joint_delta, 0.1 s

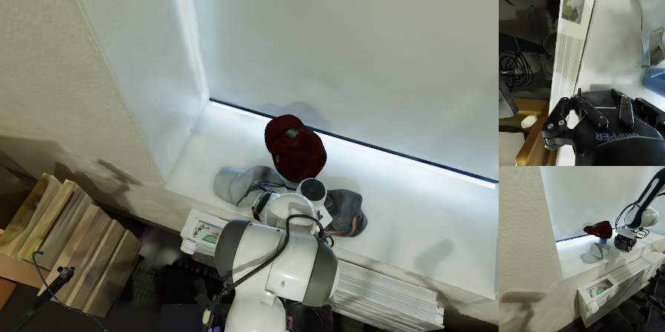R joints -11 19 -8 -142 13 167 63, 463 -184 45, 10 -2 -99, 99 -9 11, 70. Camera 35 1 1278, 46 0 -89, 2 -100 1

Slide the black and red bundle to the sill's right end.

R428540520557522479437499
